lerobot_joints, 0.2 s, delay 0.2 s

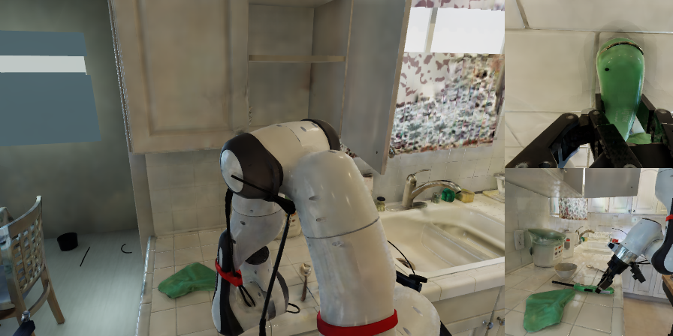R joints 30 25 -10 -154 10 209 8, 490 118 20, 50 3 -86, -6 100 0, 37. Camera -268 257 730, 92 -22 -31, -24 -97 0
{"j1.pos": 29.8, "j2.pos": 25.2, "j3.pos": -10.3, "j4.pos": -154.1, "j5.pos": 10.3, "j6.pos": 208.8, "j7.pos": 7.6, "grip.pos": 41}

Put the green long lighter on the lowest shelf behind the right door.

{"j1.pos": 30.8, "j2.pos": 17.7, "j3.pos": -12.3, "j4.pos": -155.7, "j5.pos": 11.0, "j6.pos": 203.8, "j7.pos": 5.2, "grip.pos": 0}
